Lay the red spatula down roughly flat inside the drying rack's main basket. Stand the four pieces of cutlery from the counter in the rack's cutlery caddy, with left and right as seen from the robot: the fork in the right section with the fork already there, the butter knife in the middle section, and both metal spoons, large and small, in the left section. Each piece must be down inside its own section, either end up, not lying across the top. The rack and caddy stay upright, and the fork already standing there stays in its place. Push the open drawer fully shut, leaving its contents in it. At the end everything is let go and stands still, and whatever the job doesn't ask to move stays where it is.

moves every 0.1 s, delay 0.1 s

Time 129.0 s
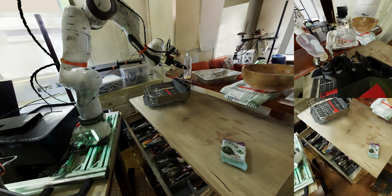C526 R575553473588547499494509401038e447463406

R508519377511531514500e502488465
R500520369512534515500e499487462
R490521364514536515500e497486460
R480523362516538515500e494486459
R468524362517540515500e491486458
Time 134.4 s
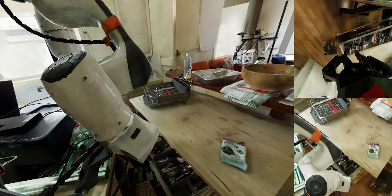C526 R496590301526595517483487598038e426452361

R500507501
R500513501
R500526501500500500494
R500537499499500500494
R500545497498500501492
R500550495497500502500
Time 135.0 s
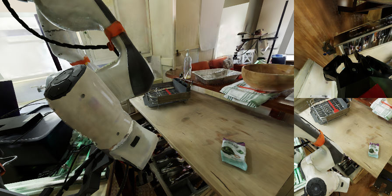C526 R496596303528594520484484597032e431453359

R500551494497499502494
R500551493496499502500
R500550492496499502493
R499550492496499502500
R498549491496499502493
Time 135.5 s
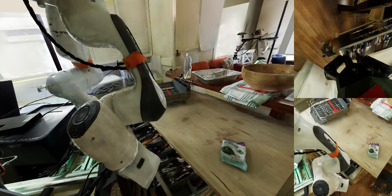C526 R497613304528594520484484597023e447459352

R497549490497499502500
R496549489497500502493
R496549489497500502500
R495549489496500502493
R495549490496499502500
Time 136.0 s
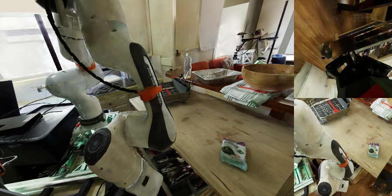C526 R497628304528594520484484597013e460468345

R495548491496499502493
R495548491497499502500
R495548490497500502493
R495548490497500503500
R495548490496500503494
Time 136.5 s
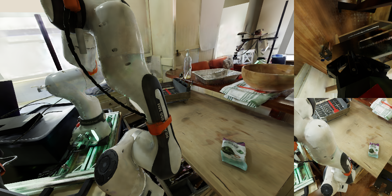C526 R497647304528594520484484597004e470482336

R494548490496499503500
R495546491497499502500
R496544492497499502500
R502534495498500500500
R509523498499500498500
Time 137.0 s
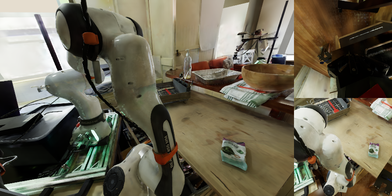C526 R498663304528594520483484597000e477496330

R515512502500500497500
R520504504501500495500
R523499507502499493500
R524498509503499493500
R532497513505500490500
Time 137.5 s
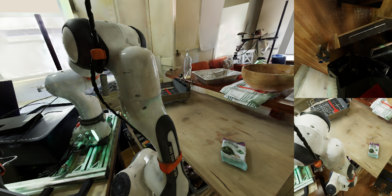C526 R503668307532592522483482597000e478502328

R539497517506500489500
R545496520507500487500
R548496521507499486500
R548495522507499486500
R547495521507500486500
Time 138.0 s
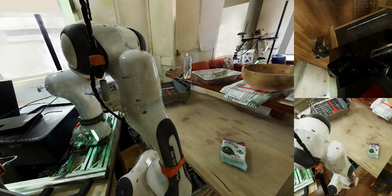C526 R515669313542586530481477595000e478504326

R545495520507500487500
R543496519507500487500
R540497518506500488500
R538497518506500488500
R535498516505500490500
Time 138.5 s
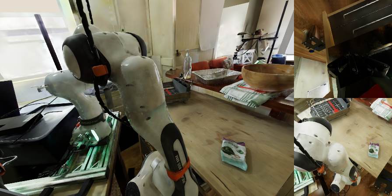C526 R530668321555575537477471593000e478508325

R532498514504500492500
R527499512502500494500
R523499510500499496500
R516499506e507502508
R513499506e508501509
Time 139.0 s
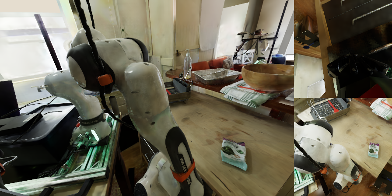C526 R541667326561568541475468591000e479511324

R511500506
R509500506
R507501505
R507501506
R508501506
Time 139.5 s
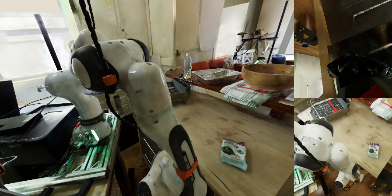C526 R544667327562567541474468591000e480512325

R509501506
R510501507
R510501507
R510501507
R510501507
R510501507
R510501507
R510501507
R510501507
R510501507
R500489500
R489477493
R477463486499500502540
R464451479499500502540
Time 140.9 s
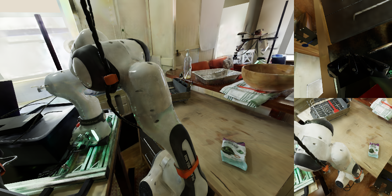C526 R545666327562567540474469592001e480511326

R451443476500499502540
R444440476501499502540
R454453486502499503540
R466467497502500503540
R478481507502499503540
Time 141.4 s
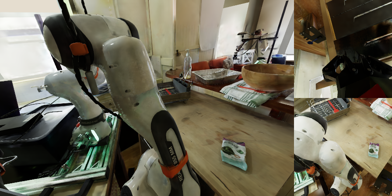C526 R535651316563567539474471592041e473498324

R484490511501498504539
R487494510501498504530
R488494509501498504521
R490493506500499503513
R493494502
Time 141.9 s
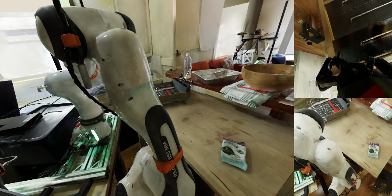C526 R531649318562567541474469591083e471494325

R495496499
R497499498
R499502498
R500503499
R500504499
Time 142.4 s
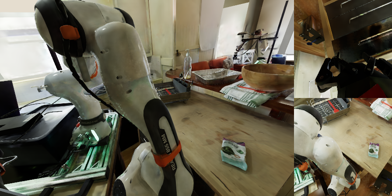C526 R530647318561568541474469591085e471492326

R500504499
R501503499
R501503499
R501503499
R501503500
R501503500
R501503500
R502502499
R502502499
R502501499
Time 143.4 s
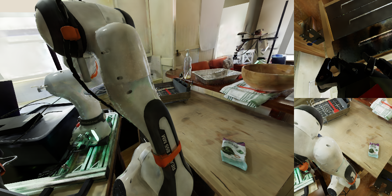C526 R529647318561569540474469591085e471492326

R502501499
R502500499
hold
hold
hold
hold
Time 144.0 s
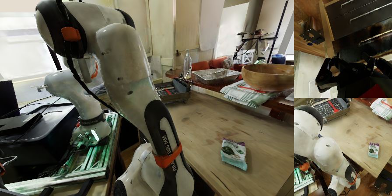C526 R530648318561568540474469592085e471492326

hold
hold
hold
hold
hold
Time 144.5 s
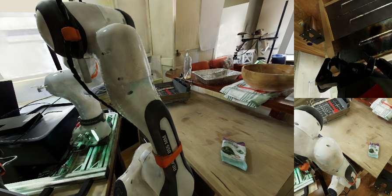C526 R530647318561568540474469592085e471492326

hold
hold
hold
hold
hold
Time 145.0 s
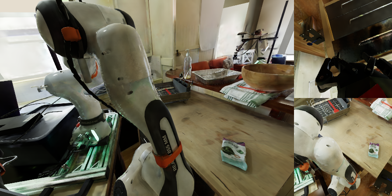C526 R530648318561568540474469592085e471492326

done
